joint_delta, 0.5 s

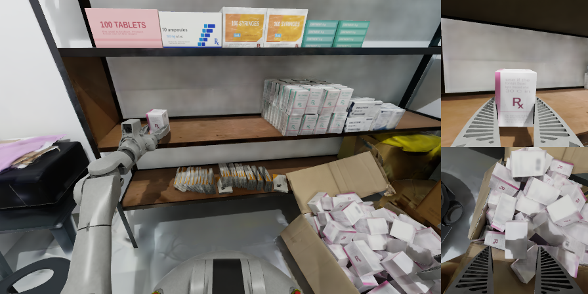R joints -127 -65 49 -97 18 -45 52, 165 -637 -214, 30 0 -95, 41 -90 13, 89. L joints 62 2 -14 -111 0 30 -21, 600 290 78, 99 -13 -1, -13 -99 2, 75. Base. Camera -124 25 387, 87 -1 -49, -1 -100 0

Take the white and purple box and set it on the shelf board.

R501499500501501502498502 L435505514661508398513498 B500500500
